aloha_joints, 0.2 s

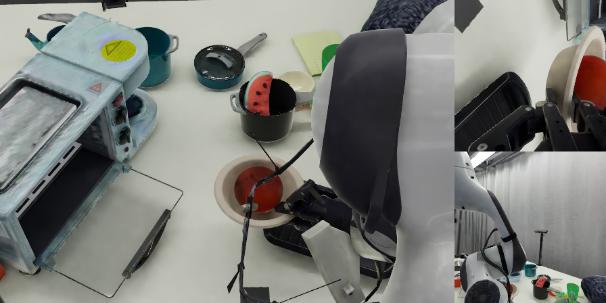R joints -5 7 -7 -154 106 131 -67, 452 40 119, 54 62 -57, 39 42 82, 19. Camera -122 144 955, 65 -1 -76, -2 -100 0
[-0.088, 0.131, -0.127, -2.691, 1.853, 2.288, -1.174, 0.21]

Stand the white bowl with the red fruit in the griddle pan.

[-0.127, 0.113, -0.172, -2.697, 1.823, 2.314, -1.159, 0.21]
